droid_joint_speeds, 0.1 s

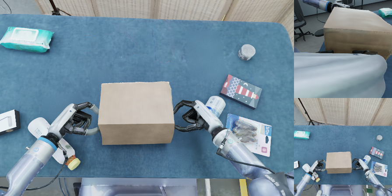R joints 47 -79 -6 -109 -50 66 26, 340 -107 126, -10 96 -28, 98 5 -17, 42, tips -9 99 110, -24 136 132, -26 82 77, -42 82 68, -57 81 56. L joints -48 -89 25 -101 55 88 -46, 326 137 130, 6 -99 -9, 98 7 -16, 41, tips 7 94 117, 25 131 139, 34 77 102, 40 80 69, 56 80 59. Camera 148 7 758, 38 -3 -92, 2 -100 4

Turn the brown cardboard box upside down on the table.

[0.19, 0.46, 0.16, -0.04, 0.13, -0.82, 0.79, 0.61, 0.000, 0.000, 0.000, 0.000, 0.000, 0.000, 0.000, 0.000, 0.000, 0.000, 0.000, 0.000, 0.000, 0.000, 0.000, -0.23, 0.56, -0.15, -0.31, -0.02, -0.75, -0.63, 0.63, 0.000, 0.000, 0.000, 0.000, 0.000, 0.000, 0.000, 0.000, 0.000, 0.000, 0.000, 0.000, 0.000, 0.000, 0.000]
